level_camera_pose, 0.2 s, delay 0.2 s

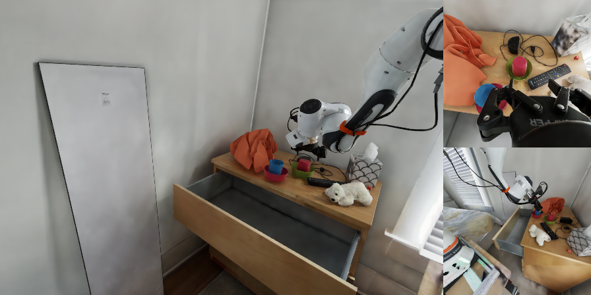R 436 360 932, 36 75 55, 83 1 -55, 88. Camera 504, 3 35 94, 100 -7 0
R609590483536575555583501445088

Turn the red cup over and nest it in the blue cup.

R609590486535575557585500448087
